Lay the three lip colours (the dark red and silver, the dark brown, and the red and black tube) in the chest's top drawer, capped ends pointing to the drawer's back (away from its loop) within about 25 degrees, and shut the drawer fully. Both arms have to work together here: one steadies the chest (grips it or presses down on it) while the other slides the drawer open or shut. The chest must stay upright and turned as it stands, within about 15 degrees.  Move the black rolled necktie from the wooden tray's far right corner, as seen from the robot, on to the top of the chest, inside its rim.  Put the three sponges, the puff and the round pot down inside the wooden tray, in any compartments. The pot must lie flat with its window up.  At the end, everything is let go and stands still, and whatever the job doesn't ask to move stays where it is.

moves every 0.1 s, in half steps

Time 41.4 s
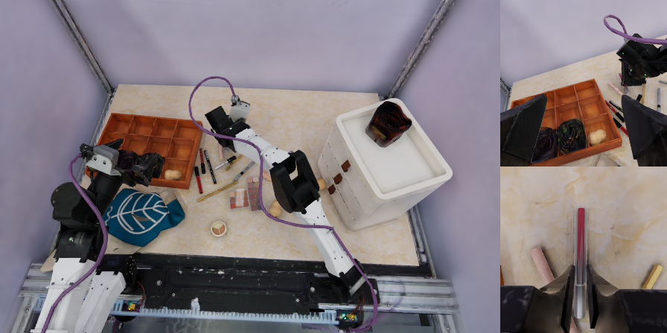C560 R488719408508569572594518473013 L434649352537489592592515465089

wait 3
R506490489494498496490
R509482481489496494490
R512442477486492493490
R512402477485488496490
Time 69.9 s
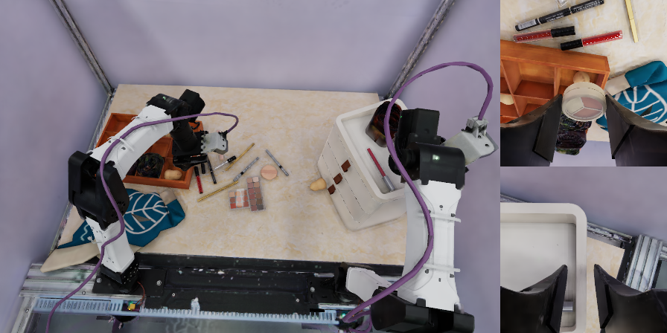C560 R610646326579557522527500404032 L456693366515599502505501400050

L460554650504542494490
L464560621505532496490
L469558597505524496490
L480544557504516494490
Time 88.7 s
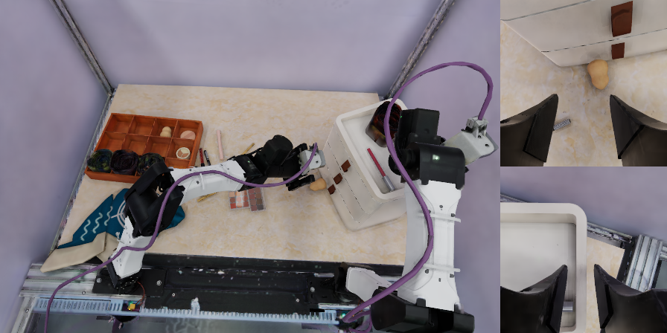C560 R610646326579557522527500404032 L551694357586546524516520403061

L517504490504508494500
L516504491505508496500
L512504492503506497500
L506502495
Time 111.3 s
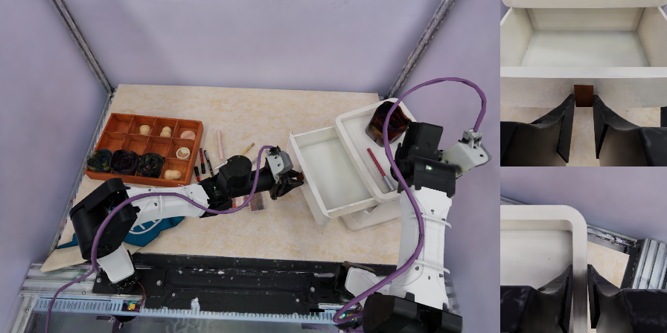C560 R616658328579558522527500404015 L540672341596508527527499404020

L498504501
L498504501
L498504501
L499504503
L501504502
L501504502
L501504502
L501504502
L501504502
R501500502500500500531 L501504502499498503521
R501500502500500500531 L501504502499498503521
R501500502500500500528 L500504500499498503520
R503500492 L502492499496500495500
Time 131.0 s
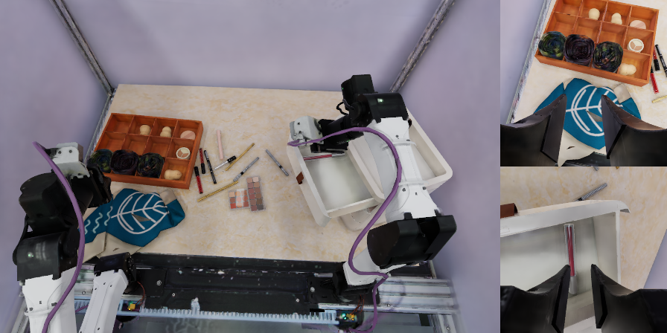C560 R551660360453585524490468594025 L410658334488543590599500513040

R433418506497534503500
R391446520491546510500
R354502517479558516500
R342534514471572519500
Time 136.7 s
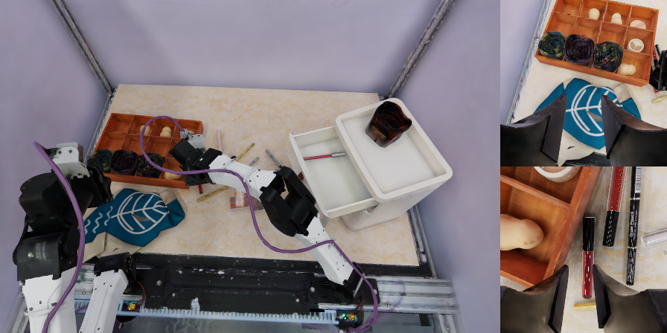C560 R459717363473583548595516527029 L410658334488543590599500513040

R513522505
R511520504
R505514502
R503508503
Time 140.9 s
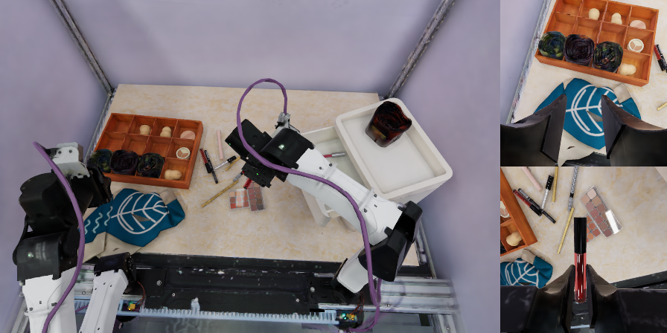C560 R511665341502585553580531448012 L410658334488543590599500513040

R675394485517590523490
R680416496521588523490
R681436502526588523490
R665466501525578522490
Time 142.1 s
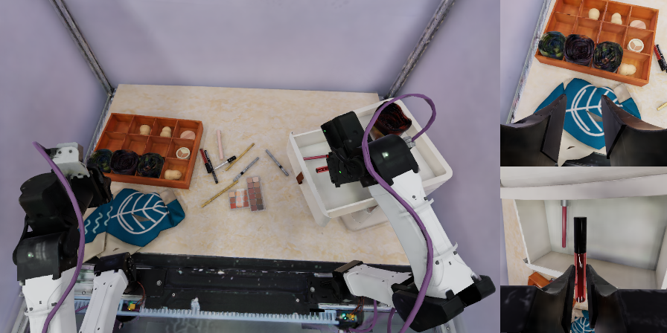C560 R558654339530581550520546413012 L410658334488543590599500513040

R513484499512506503490
R510484498512504503490
R508486499512504501490
R508486499512504501490
R509486500512504501490
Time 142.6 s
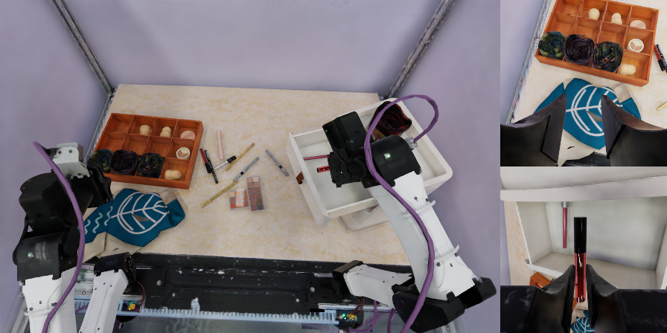C560 R559653339530581551519547414012 L410658334488543590599500513040

R509488500510504502490
R506492504507502501490
R503498507
R500502509
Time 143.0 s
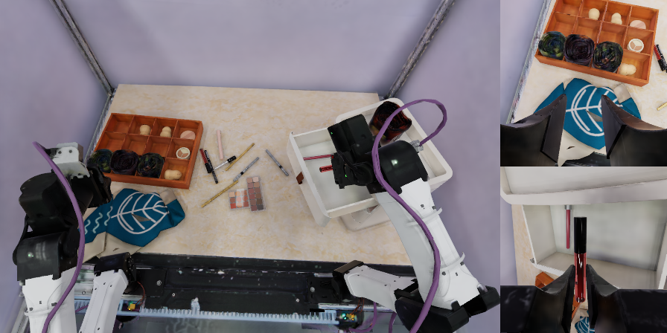C560 R560652338530579553517550415012 L410658334488543590599500513040

R499502507
hold
hold
hold
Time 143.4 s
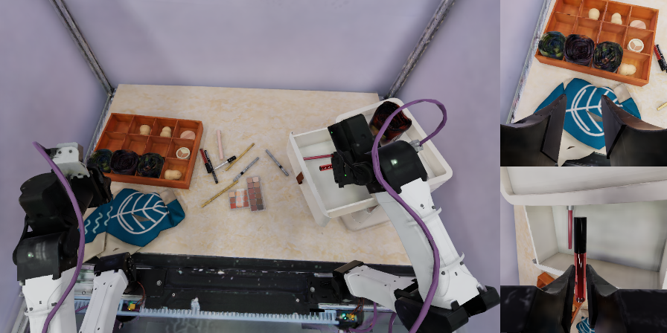C560 R560652339530579554517551416012 L410658334488543590599500513040

hold
hold
R496516500493496499490
R493528499488494499490
R492544497481492497490
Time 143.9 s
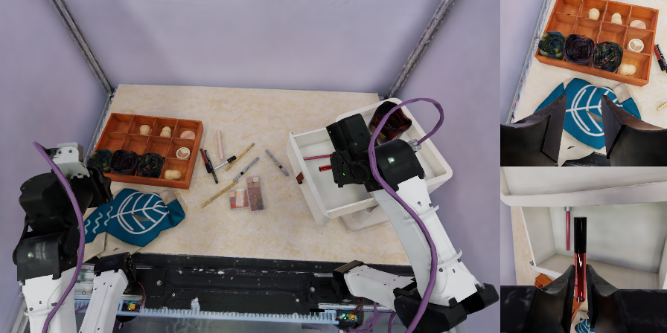C560 R560653339531579553517550415012 L410658334488543590599500513040

R492556497476490495490
R491566500472490495490
R489572500472490495490
R495572502473494493490
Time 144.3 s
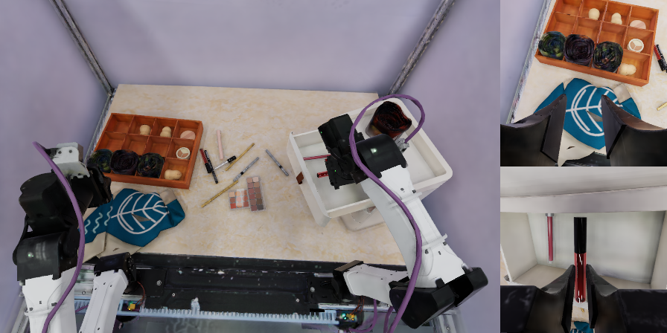C560 R561662340535583543521538410012 L410658334488543590599500513040

R502570504475496489490
R506560504479498487490
R510556502484498483490
R511544500486498484490
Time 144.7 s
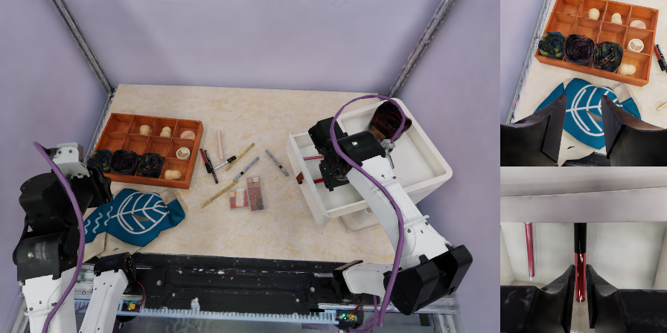C560 R561673341540586533524525406012 L410658334488543590599500513040

R511536495489498485490
R505526491490496491490
R501522487489496494490
R501514487491496495490
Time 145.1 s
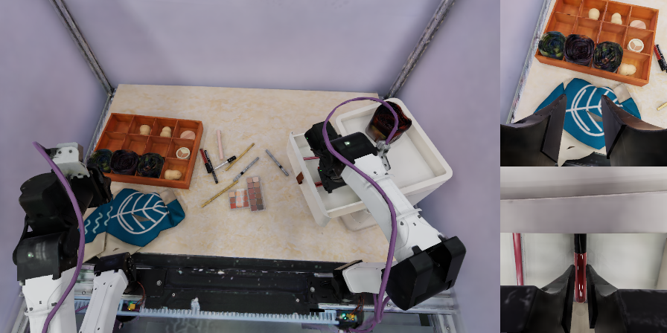C560 R562677341543585529524520405012 L410658334488543590599500513040

R500508489492496497490
R500506489494496496490
R500504489495496498490
R500504489495496498490
R500504489495496498490
R500504489495498498490
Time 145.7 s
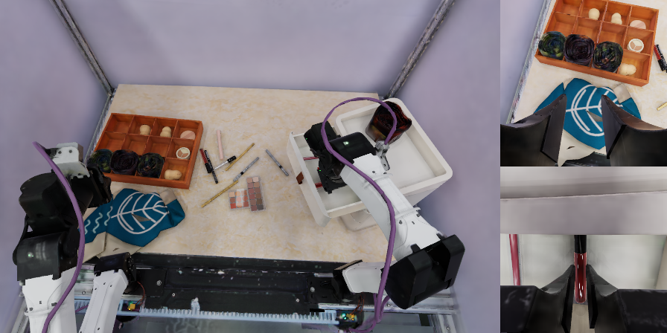C560 R562678340544585529525519405012 L410658334488543590599500513040

R500502491
R501502493
R499500494
R500500496
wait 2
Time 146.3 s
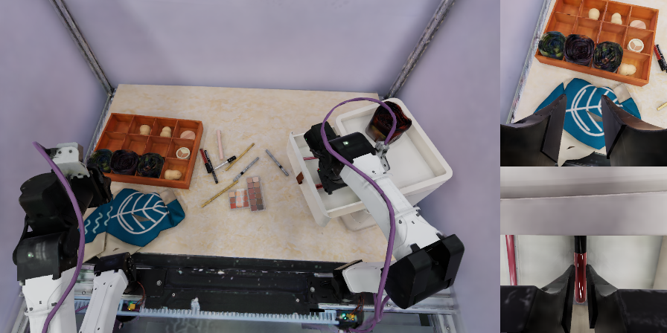C560 R563678340544585527525518405012 L410658334488543590599500513040

hold
hold
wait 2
R499498503502500499514
R499498503502500499513
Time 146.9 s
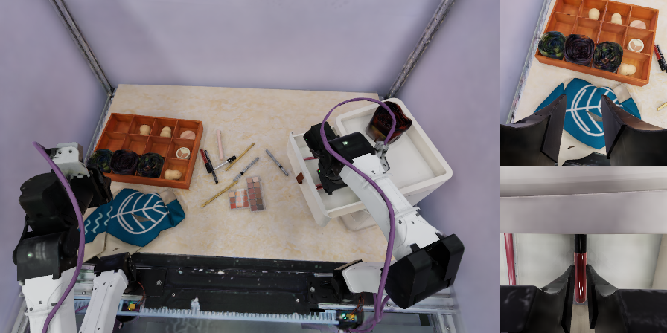C560 R563678339544585527526517405018 L410658334488543590599500513040

R499498503502500499512
hold
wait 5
R498486495502500505500
R495472489505502511500
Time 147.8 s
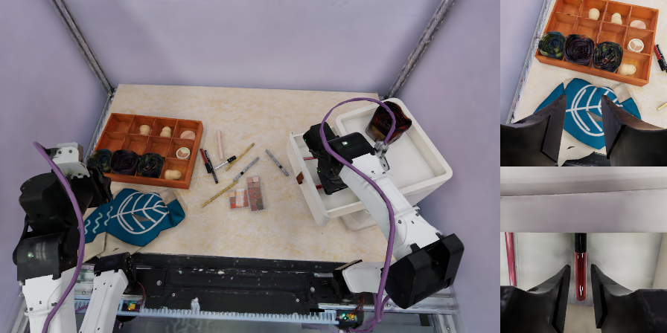C560 R563678339545585528526517405025 L410658334488543590599500513040

R493444490516502517500
R490414491527504525500
R490392487535502528500
R491386484535502530500
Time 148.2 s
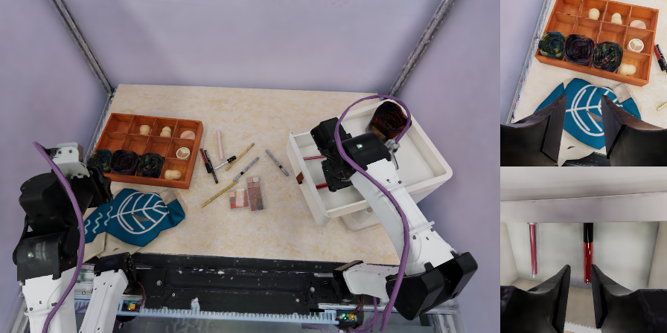C560 R562667339539584538523531408025 L410658334488543590599500513040

R485394481522494521500
R478400481511486515500
R427420498504466509500
R377442509500446509500
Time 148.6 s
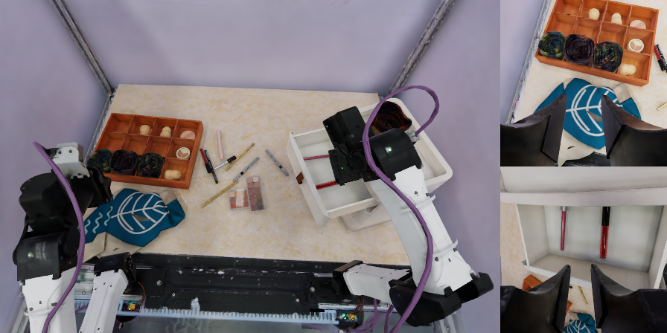C560 R557651339531581550527543414025 L410658334488543590599500513040

R334486520495418502500
R322512527492402497500
R329530535499394492500
R333532544506388493500
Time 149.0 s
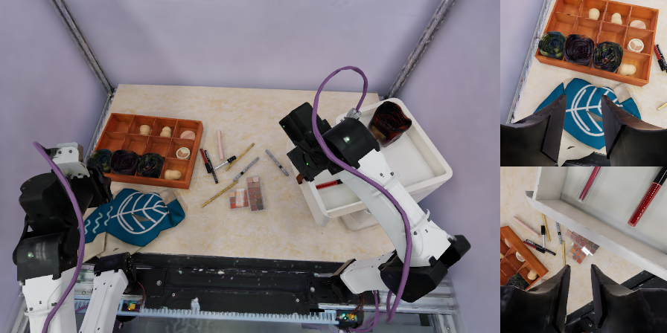C560 R534654342512583554563536431025 L410658334488543590599500513040

R337536553514386492500
R341546556517384488500
R338558564519386485500
R331564569521388484500
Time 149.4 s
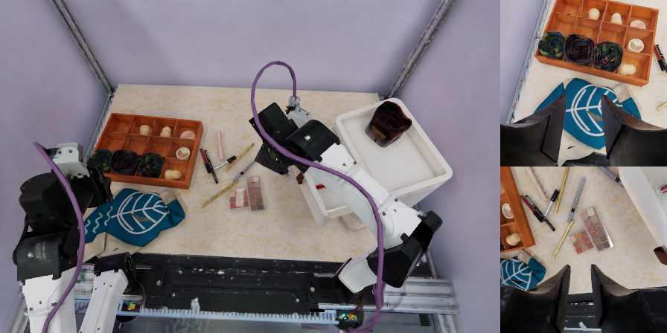C560 R513663349492582557591529472025 L410658334488543590599500513040

R333568572521402484500
R337572575519416485500
R348574572513440485500
R358566574509460490500
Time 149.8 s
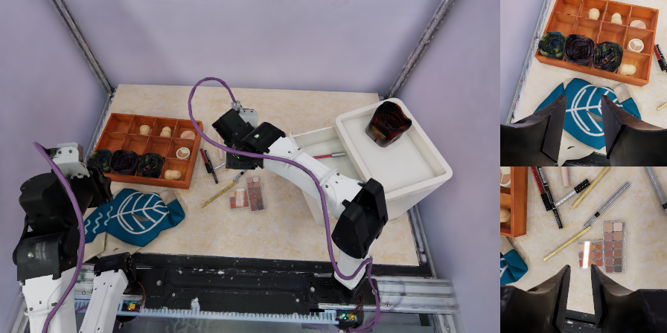C560 R496679357484583553599516504025 L410658334488543590599500513040

R359562576505476498500
R361564577501488502500
R373566579505488506500
R387566575507486510500
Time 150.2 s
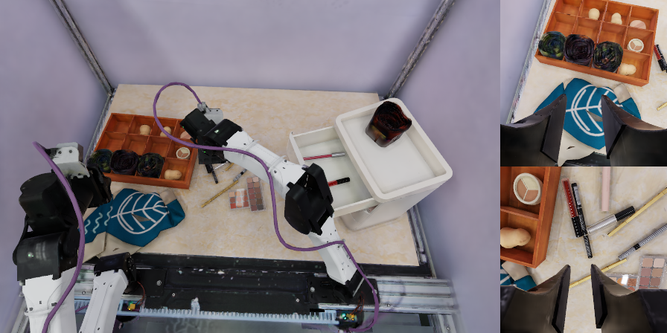C560 R474693369483584552598512513025 L410658334488543590599500513040

R425562558507486510500
R442550552508488514500
R456538544509490516500
R463530545509494516500
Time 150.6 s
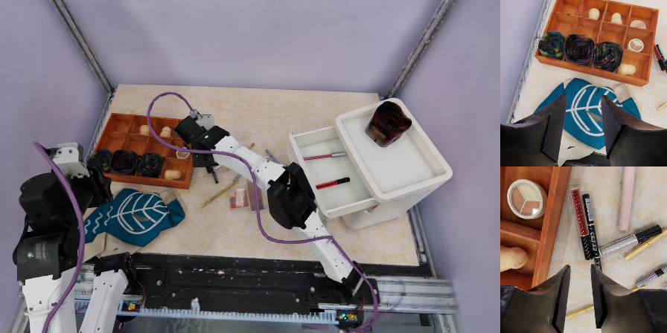C560 R467707374483584551598510515025 L410658334488543590599500513040

R471528537507494515500
R478530529503494512500
R486524522500496509500
R492518517499496507500
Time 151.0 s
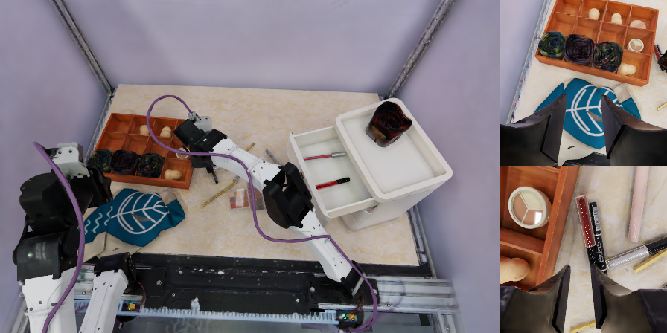C560 R465712376482583552598511516025 L410658334488543590599500513040

R496514515499496507500
R494506516499496507500
R494500516500496509500
R494500516500496509500
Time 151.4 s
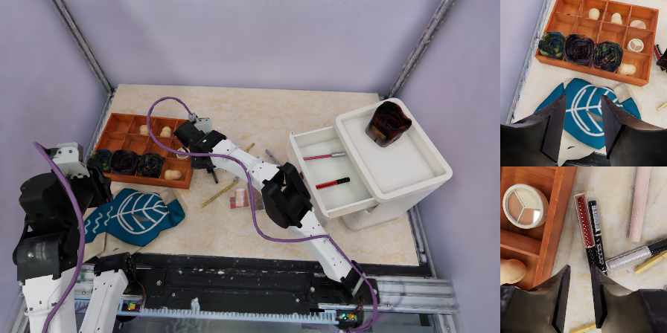C560 R465713376482584552598511516025 L410658334488543590599500513040

R494498516500496509500
R494498516500496509500
R496498515501496506500
R496498511501496506500
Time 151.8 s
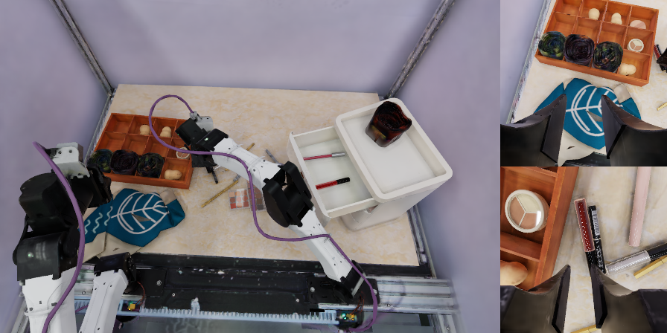C560 R465713378480583552598513516025 L410658334488543590599500513040

R494500505
R493502499
R498504495
R500504496
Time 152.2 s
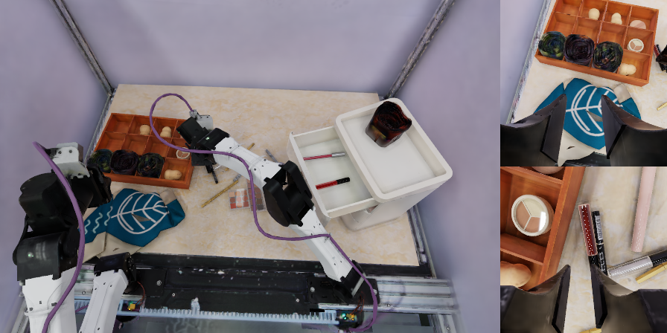C560 R464713379477583552597515518025 L410658334488543590599500513040

R502504495
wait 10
R502500510503498501500
R505502520503494503500
R506508524503496503500
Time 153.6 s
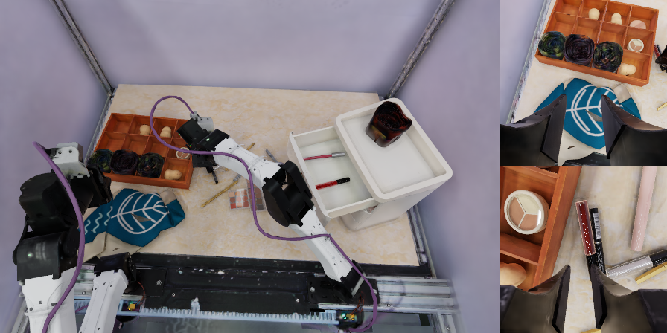C560 R464714378478583551597514519025 L410658334488543590599500513040

R505510526504498505500
R507512521502502504500
R507518510500502500500
R502512505
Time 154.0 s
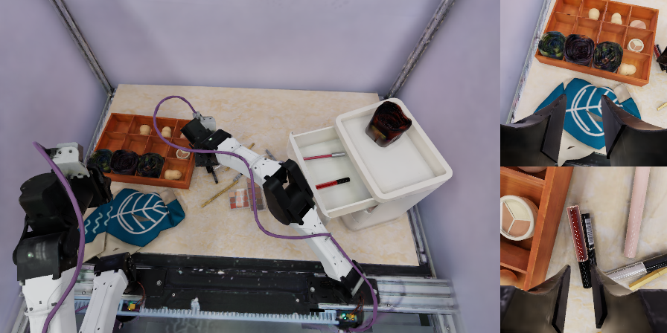C560 R466716380479583551597514518025 L410658334488543590599500513040

R500508504
R498506505
R497504508
R497502508
R497502508
R497502508
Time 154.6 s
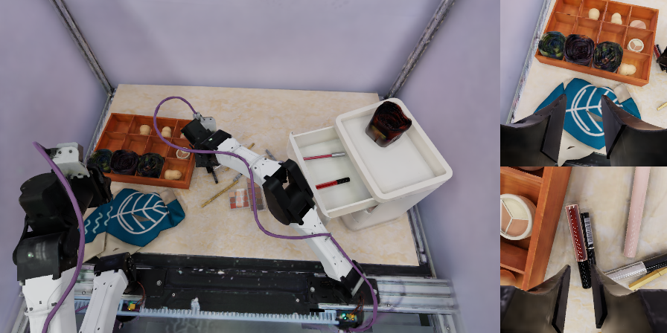C560 R466717380479583551597513518025 L410658334488543590599500513040

R496502506
R498504505
R500504504
hold
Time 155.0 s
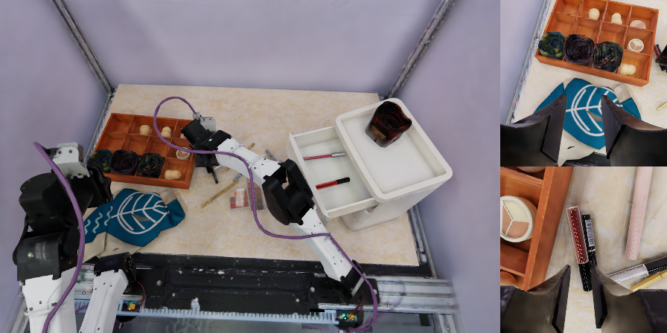C560 R466717380478583552597514518025 L410658334488543590599500513040

hold
hold
hold
hold
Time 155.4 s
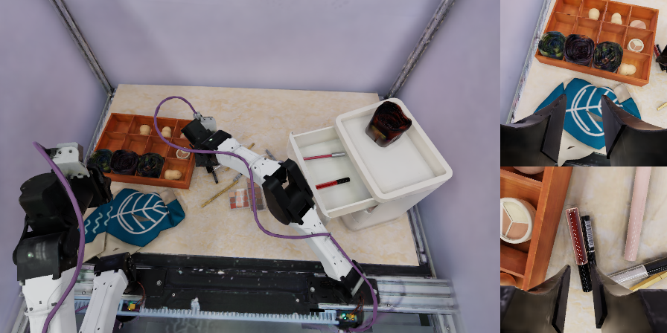C560 R466717381478583552597514518025 L410658334488543590599500513040

hold
R498500496
R497502493497502499500
R493502490
R488502488
R484500488498502501500
R481498487498500501500
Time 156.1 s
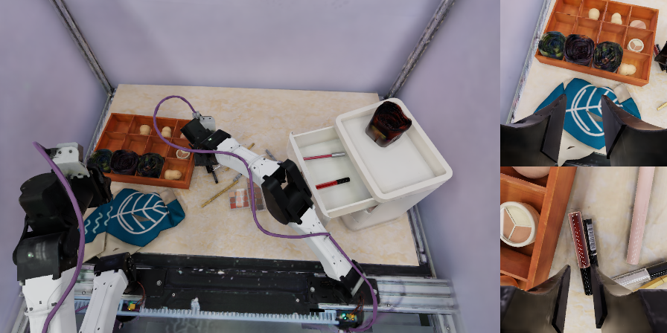C560 R465717382478582552597514518025 L410658334488543590599500513040

R483502490501502502500
R481504491
R485510485
R486514482497500499500
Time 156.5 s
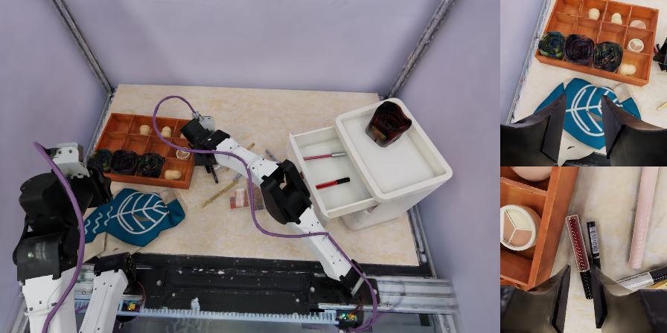C560 R465718382478582552597514518025 L410658334488543590599500513040

R487512480
R487506482
R487500482
R487500482
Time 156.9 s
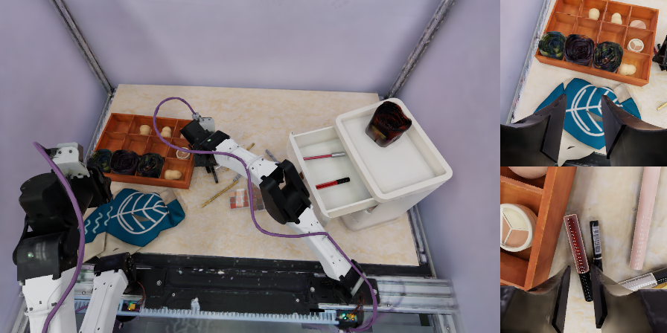C560 R465719382479583552597514518025 L410658334488543590599500513040

R487498482
R487500482
R487500482
R488500483
R496500491
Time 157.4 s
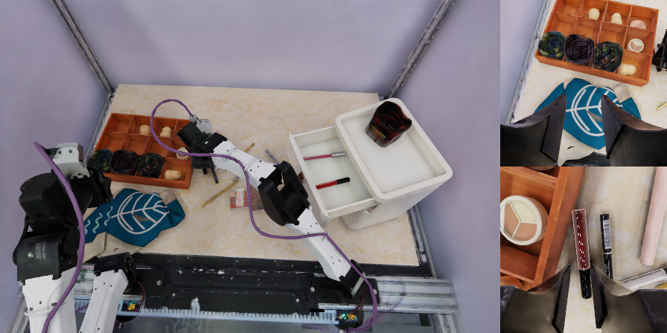C560 R462719380477583551597515519025 L410658334488543590599500513040

R504500498
R511500504
R511500504
R509500505
R509500505
R509500505
R507500501
R504500500
R504500500
R504500500
R506498504502500499500
R505496506503498501500
R513498505
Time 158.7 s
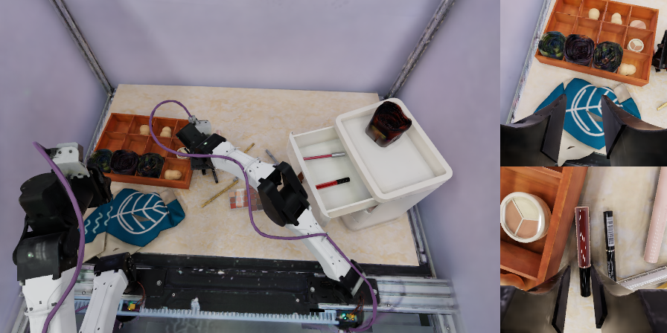C560 R462719379477583551597515519025 L410658334488543590599500513040

R519500503499500498500
R519500503
R517500503
R517500503
R517500503
R517500503
R517500503
R517500503
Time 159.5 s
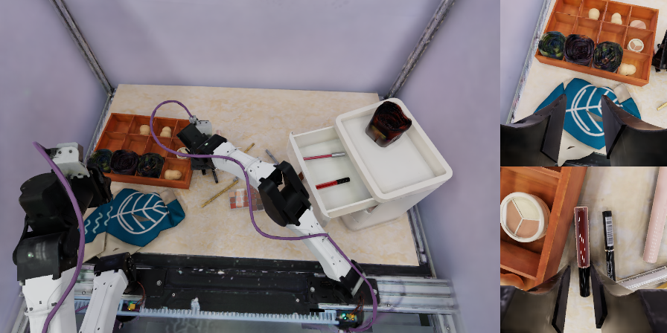C560 R462719379477582552597516519025 L410658334488543590599500513040

R516500502
R512500501
R508500499
R505498496
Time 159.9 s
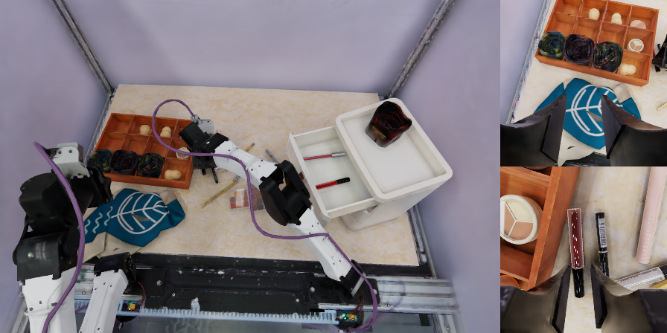C560 R464719380478583552597515518024 L410658334488543590599500513040

R503500497
R501500497
hold
hold
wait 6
